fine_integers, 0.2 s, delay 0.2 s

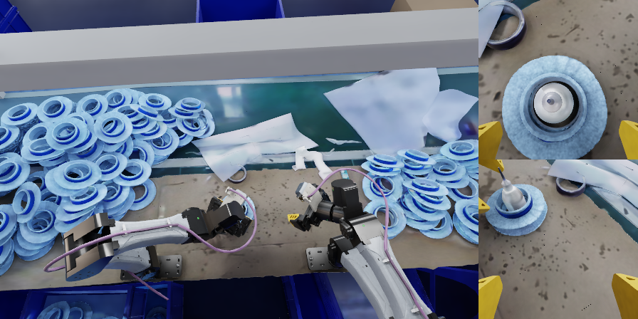R 156 -184 129, 44 65 -62, 82 -57 0, 89. L 158 26 85, 49 -37 -79, -60 -80 0, 92. Camera -117 0 956, 48 0 -88, -5 -100 -2
15616,-18395,12937,-22238,-11693,-10759,8855,15795,2566,8464,26484,-8738,9092,9237

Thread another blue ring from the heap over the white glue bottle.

15604,-18395,12924,-22219,-11707,-10737,8950,14556,7811,13375,27561,-8017,9098,9300
